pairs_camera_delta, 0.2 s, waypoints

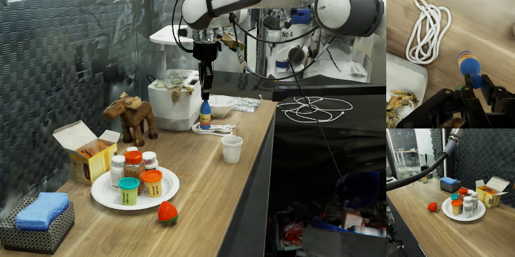R 36 -103 1254, 0 91 41, 13 41 -90, 14. Camera 569, 0 -92 -40

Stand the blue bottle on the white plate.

position x=-15 y=-57 z=-60 rotation rx=-1.0 ry=+0.3 rz=-0.4 grip=-14
